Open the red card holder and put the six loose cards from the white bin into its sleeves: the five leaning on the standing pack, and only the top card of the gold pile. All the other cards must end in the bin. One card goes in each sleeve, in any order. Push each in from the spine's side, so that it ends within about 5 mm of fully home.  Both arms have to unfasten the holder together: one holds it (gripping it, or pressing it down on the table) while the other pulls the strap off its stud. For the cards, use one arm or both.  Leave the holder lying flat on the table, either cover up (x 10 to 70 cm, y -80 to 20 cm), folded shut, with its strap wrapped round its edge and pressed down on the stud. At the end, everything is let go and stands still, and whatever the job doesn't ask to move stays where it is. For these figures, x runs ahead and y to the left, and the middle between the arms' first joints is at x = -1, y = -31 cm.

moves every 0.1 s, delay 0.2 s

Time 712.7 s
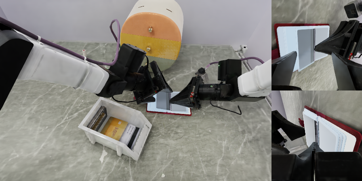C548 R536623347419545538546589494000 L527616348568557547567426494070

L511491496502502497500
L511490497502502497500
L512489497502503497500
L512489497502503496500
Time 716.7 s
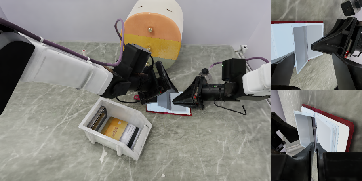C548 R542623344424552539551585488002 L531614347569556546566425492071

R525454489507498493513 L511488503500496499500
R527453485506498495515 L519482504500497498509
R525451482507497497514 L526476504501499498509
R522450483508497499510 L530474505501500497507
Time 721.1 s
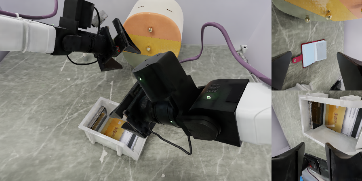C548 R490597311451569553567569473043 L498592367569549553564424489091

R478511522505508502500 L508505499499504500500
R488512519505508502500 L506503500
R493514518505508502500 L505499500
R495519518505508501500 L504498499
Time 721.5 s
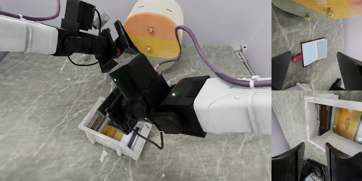C548 R482600314451569553567569472043 L499594366570550550563423488091

R497522516505508500500 L502498499
R500524514504507500500
R502524512504507499500
R504520510503507499500
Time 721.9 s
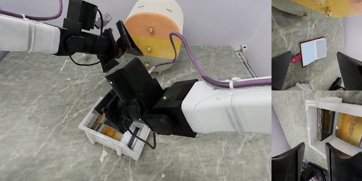C548 R479603317450567555565571473043 L500593366571550549563423487091

R505519509503507498500
R505519509503507498500
R506522509503507498500
R507525508503507497500
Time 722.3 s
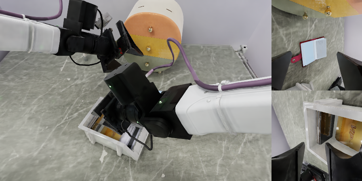C548 R478605318449566556564572473043 L500593366571550549563423487091

R507524508502507497500
R507519508503506498500
R506515508503506498500
R507514507503506498500
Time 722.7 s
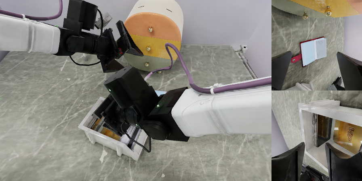C548 R478608318450566555564572473043 L500593366571550549563423487091

R507514507502506498500
R508515507502506497500
R508515506502506497500
R508514506502506497500
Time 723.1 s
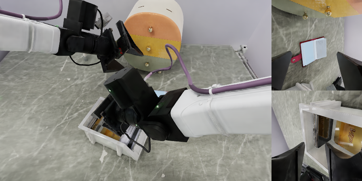C548 R478608318449565556564572473043 L500593366571550549563423487091

R506508505502505498500
R502501504502503500500
R500497503
R499498501
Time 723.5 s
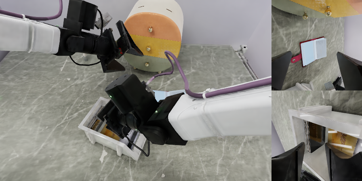C548 R480612319454566559564571471043 L500593366571550549563423487091

hold
hold
hold
hold
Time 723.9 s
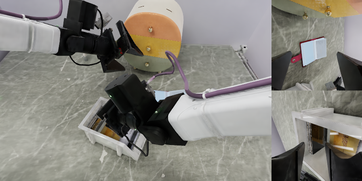C548 R480612320454565560564572471043 L500593366571550549563423487091

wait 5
R500502497
R499504496499499499500
R499506495
R499507495498499498500
R499509496
R499510496498499498500
R500508497
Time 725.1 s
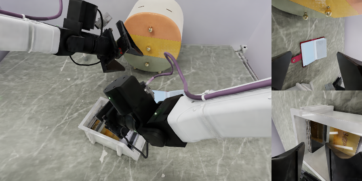C548 R479612319454566559564571472043 L500593366571550549563423487091

R500505498
R500503499
R500503499
R500503499
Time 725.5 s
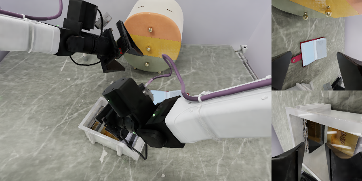C548 R479614318454567559565570471043 L500593366571550549563423487091

R500503499
R500502499
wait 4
R500501499
hold
R500502499
R500502499
hold
hold
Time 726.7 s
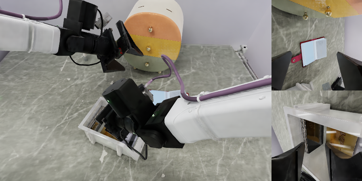C548 R479615318454567558566570471043 L500593366571550549563423487091

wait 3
R499501499500500499500
hold
hold
R500498501500500500484
R500498502500500500484
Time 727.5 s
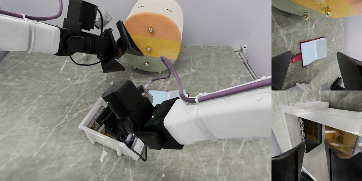C548 R479616317454568557566569471043 L500593366571550549563423487091

R500498502500500499488
R503501500
R504502500
R504502500
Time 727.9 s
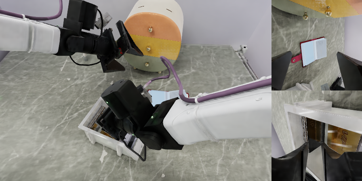C548 R478615317453567558565571471028 L500593366571550549563423487091

R503502500
R503502500
R503502500
R503502500
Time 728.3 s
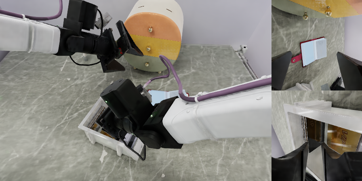C548 R478615317454567557566570471028 L500593366571550549563423487091

R503502500
R503502500
R503502500
R502501500
R502501500
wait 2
R501500500501500500514
R501500500501500500514
R501500500500500500510
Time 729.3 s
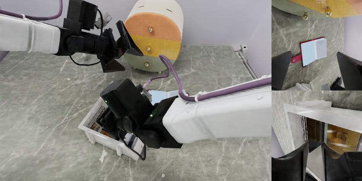C548 R478615317454568557566569471032 L500593366571550549563423487091

R498498501
R498498501
R498498501
R498498501
R498498501
R498498500
R498498501
R498498501
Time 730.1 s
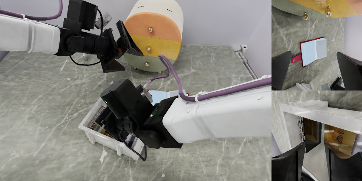C548 R479616317455569557568568471042 L500593366571550549563423487091

R498498501
R498498500
R498498500
R498498500
R498498501
R499498501
R498498501
R498498500
R498498500
R498498500
R499498501
R498497501
R499497501501500502500
R498496500
R498496500
R498496500
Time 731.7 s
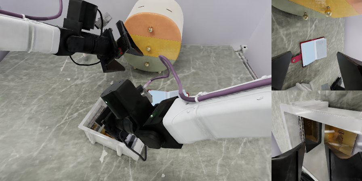C548 R479616317455568557567568472042 L500593366571550549563423487091

R499496501
R499496501
R499497500
R498497500
R499497500
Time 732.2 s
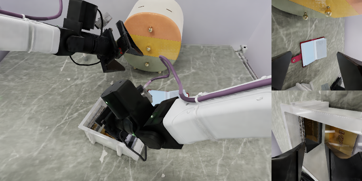C548 R479615317454568557567569472042 L500593366571550549563423487091

R499497501
R499497500
R499498500
R499498500
hold
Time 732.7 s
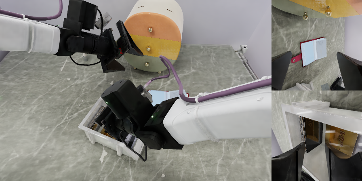C548 R479615317454568558566569472042 L500593366571550549563423487091

hold
hold
R500500501
R501499502500501500500
R502500503
R502499503
R502500503
R502500503
R501500502
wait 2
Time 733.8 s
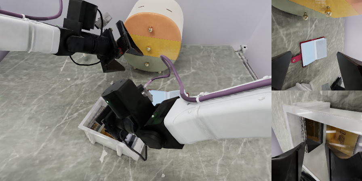C548 R479615317454567558566569472042 L500593366571550549563423487091

hold
hold
R501500501500501500486
R500500501500501500486
R500500500500501500489
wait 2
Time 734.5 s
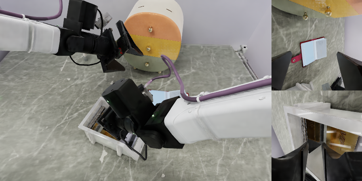C548 R479614318454567558565570471028 L500593366571550549563423487091

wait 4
R501501501
R502501501
R502501501
hold
R503502500499500498500
R504503499
R505503498499500497500
R506503496498500496500
R507502496498500496500
R508502496498500496500
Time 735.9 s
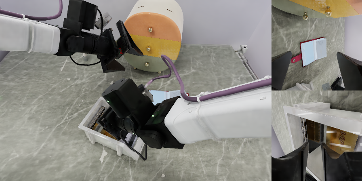C548 R479614317454568558566570471028 L500593366571550549563423487091

R506500496498500497500
R505499497
R503496498
R501493499500499500500
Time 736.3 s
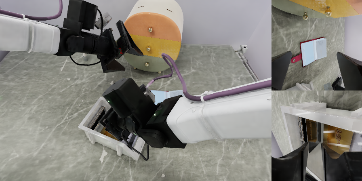C548 R481615317456570557567567469028 L500593366571550549563423487091

R499493500
R498492501
R497494501
R497495501
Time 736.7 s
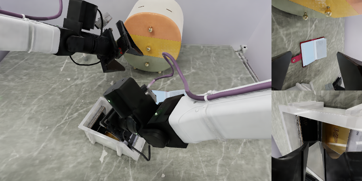C548 R482614316457570557568566469028 L500593366571550549563423487091

R497495501
R497494501
R497495501
R497495501
R497495501
R498497501
R499498500
hold
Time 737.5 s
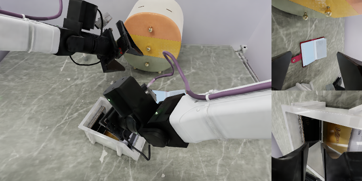C548 R481613316456570557568567469028 L500593366571550549563423487091

hold
hold
R500503499
R500506499499500499500
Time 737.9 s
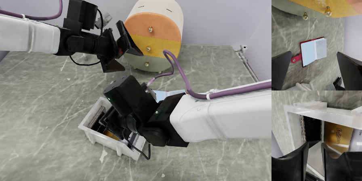C548 R481613316456570557568567470028 L500593366571550549563423487091

R502508499499499499495
R504511499498499499495
R505513499498498498492
R506515499497498498495
R506516497497498498500
R506518496497498498494
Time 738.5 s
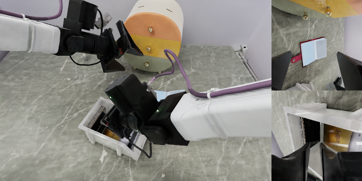C548 R482613317456570556568567470019 L500593366571550549563423487091

R507520496497498497495
R507520495497498497500
R508521495497498497500
R507521494497499497500
